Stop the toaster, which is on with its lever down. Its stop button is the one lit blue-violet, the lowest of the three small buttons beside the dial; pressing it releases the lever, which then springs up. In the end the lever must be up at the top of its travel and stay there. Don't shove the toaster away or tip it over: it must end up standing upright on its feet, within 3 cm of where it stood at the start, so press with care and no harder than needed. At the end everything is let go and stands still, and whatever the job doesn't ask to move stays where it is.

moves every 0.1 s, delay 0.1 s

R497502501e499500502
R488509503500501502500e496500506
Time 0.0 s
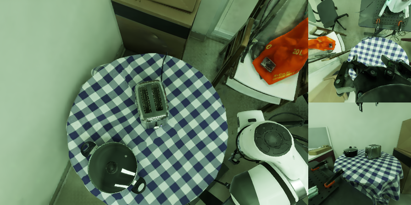C579 R575698252521598496436511424087e612608149

R474519506501501504500e492501513
R456531509501503507500e486501521
R440544510501505510500e480503529
R429554510501507512500e473505535
R421563510502509513500e466508539
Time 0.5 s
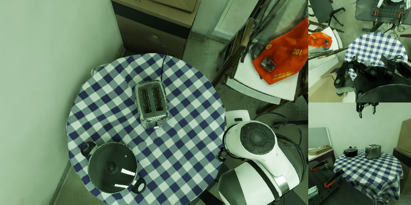C579 R563706255514599498434507425087e608609154

R417570508502512513500e459511541
R415576505502514512500e452515541
R416580502503516512500e445520538
R421583500505518511500e439524534
R430584501507521509500e434529527
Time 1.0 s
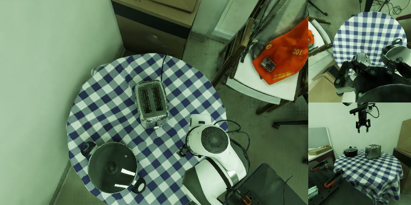C579 R528736256495600501423497436087e590614168

R442583501509522508500e431533521
R453580503511523507500e430537514
R465575504513522505500e431541506
R476568506515522504500e433543499
R485559508517520503500e437544492
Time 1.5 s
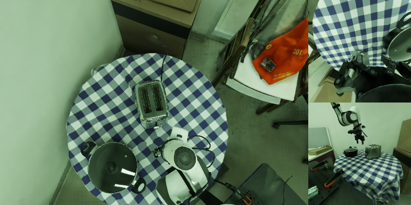C579 R510763255488598515410495456087e569625174

R492550510519518503500e442544487
R498540511519516503500e448543483
R503530511519514503500e455540481
R506521511518512503500e462536480
R506513511516509502500e470531482
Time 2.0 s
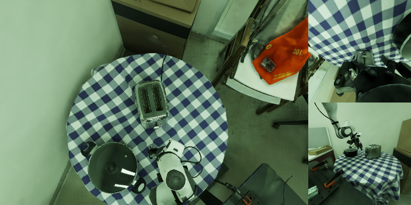C579 R507781256489592538403499475087e549640170

R505507510514507502500e477525484
R502502510510503501500e485517489
R501499510506502500500e491510493
R501498507503501500500
R501497505
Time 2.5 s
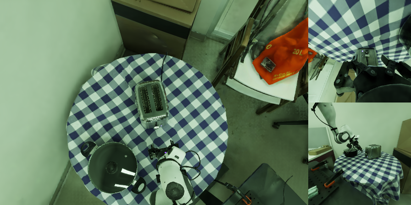C579 R509784258490586551402500481087e542648166

R499497503
R499497502
R499498502
hold
hold
